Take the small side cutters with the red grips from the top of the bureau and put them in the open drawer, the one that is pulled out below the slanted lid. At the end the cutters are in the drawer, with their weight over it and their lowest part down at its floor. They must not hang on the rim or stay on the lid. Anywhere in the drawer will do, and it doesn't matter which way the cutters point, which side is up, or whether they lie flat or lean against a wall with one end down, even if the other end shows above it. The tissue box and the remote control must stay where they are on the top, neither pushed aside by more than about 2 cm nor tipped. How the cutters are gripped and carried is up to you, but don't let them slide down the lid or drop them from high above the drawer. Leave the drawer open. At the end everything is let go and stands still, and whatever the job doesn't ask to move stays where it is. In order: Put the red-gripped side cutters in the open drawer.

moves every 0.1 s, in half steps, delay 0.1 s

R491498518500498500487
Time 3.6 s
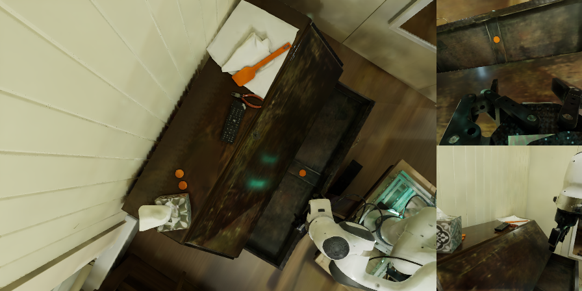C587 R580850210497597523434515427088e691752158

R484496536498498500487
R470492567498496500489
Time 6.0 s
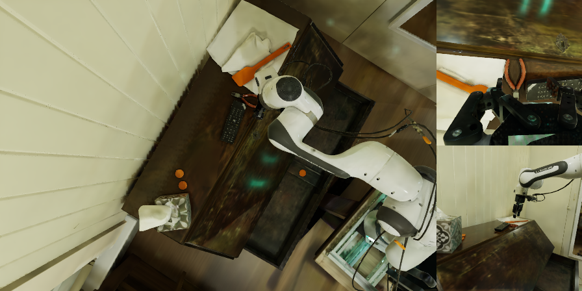C587 R537839306488599506462501408075e636769223

R478490533
R485490519
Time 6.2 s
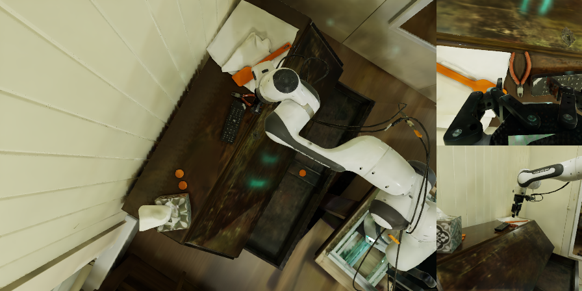C587 R535839310487599505463500407075e634774226

R492488510
R493488505
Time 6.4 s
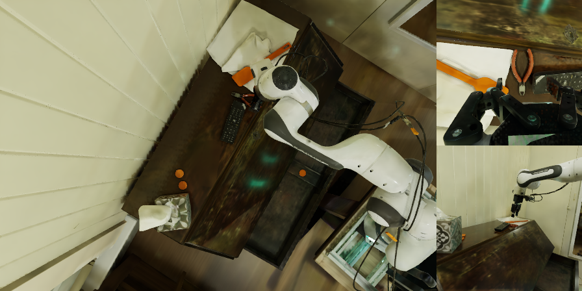C587 R534839311487599505463500407075e633776227

R494490503
R494492501
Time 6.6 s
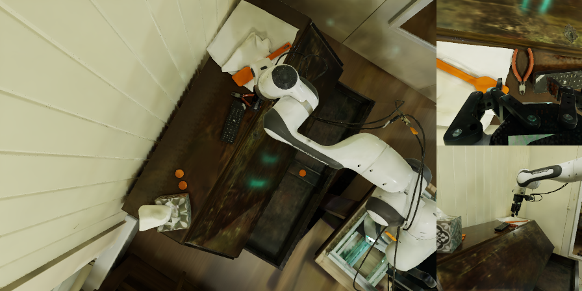C587 R534839311487599505463500407075e632776228

R496496503
hold
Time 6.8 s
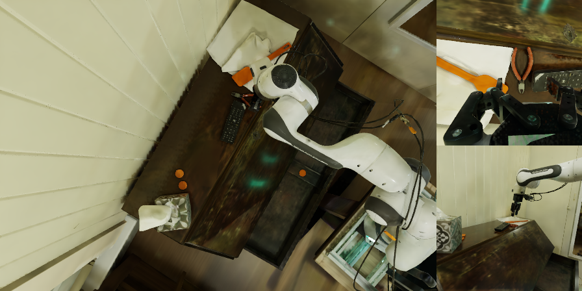C587 R534838311487599504464499407075e632777228

hold
hold
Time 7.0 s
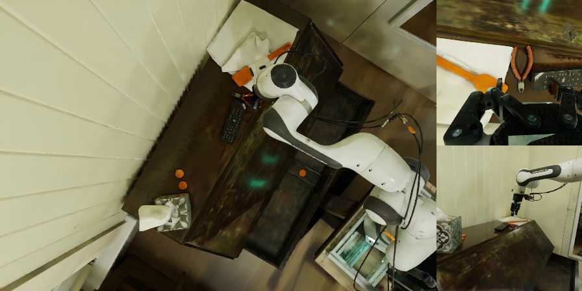C587 R533838311487599504464499407075e631777228

hold
hold
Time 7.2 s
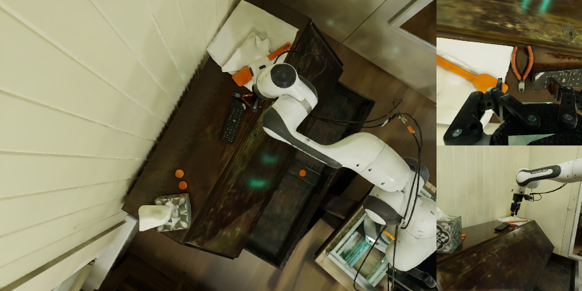C587 R533838311487599504464499407075e631778228

hold
R503522495500498498492
R502544489499494496492
R504574487499492494494
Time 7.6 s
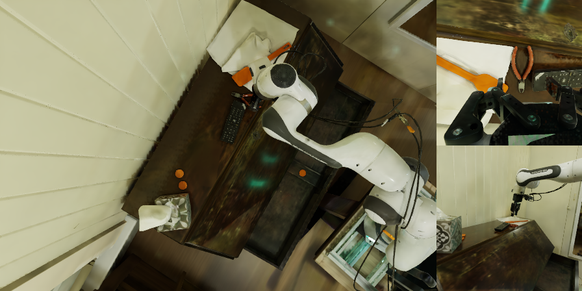C587 R533839311487599504465499406070e631778228

R501596486499490494500
R499594492501492496500
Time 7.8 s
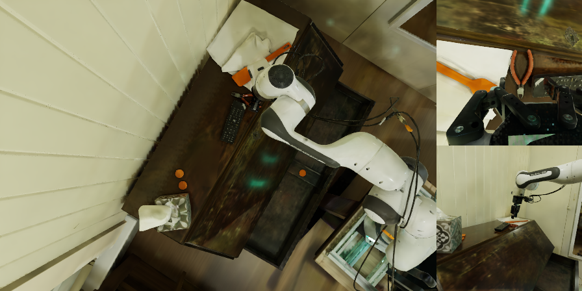C587 R534844310489599502467499406067e631778229

R499584496
R500558498
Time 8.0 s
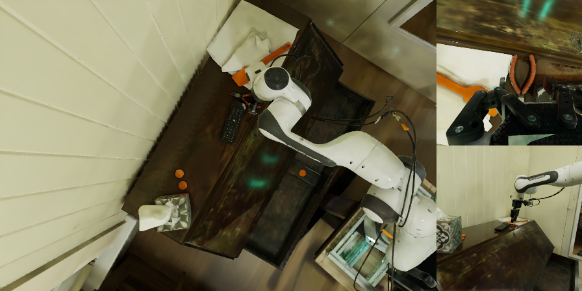C587 R534851309491600501469498405067e630780229

R500538500
R502518500
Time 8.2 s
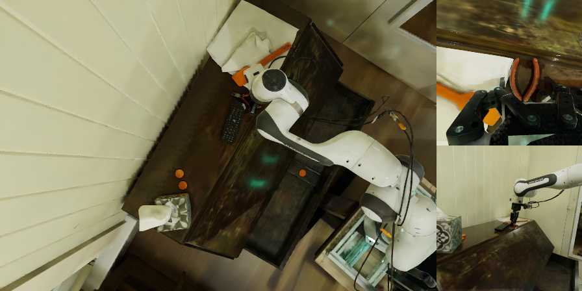C587 R533856309492600501469498405067e630780230

R502508500
hold
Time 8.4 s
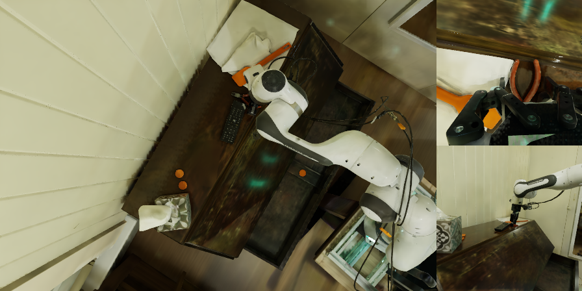C587 R533857309492600501469498405067e630781230

hold
hold
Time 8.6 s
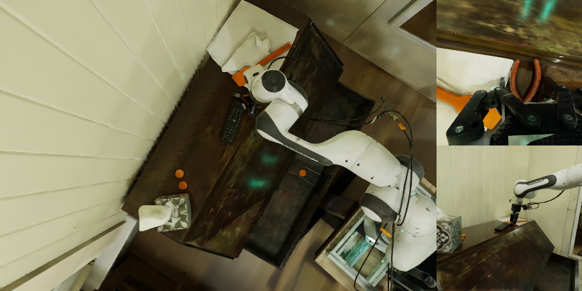C587 R533857309492600501469498405067e630781230

hold
R504502499
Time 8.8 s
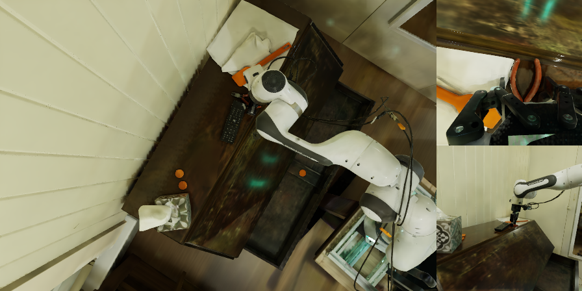C587 R533858310491600502470499405067e630781230

R506498497
R507496497
